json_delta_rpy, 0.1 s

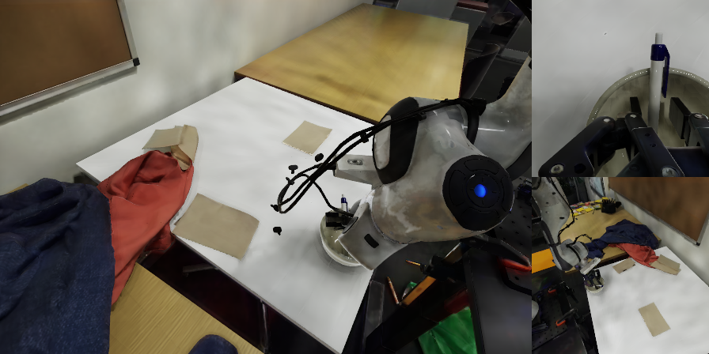R 383 48 49, 20 -47 -86, -93 -38 0, 33. Camera 453 450 508, 21 -70 -69, -93 -36 9

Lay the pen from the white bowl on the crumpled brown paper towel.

{}
